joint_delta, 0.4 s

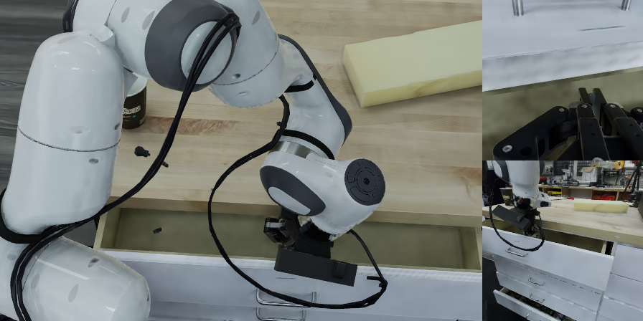R joints 15 32 -26 -136 72 141 -108, 428 -56 99, 5 37 -93, -55 79 29, 9. Camera -206 -460 1298, 48 39 -79, 63 -78 0

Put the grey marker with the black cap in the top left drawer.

R483544525527541509468521
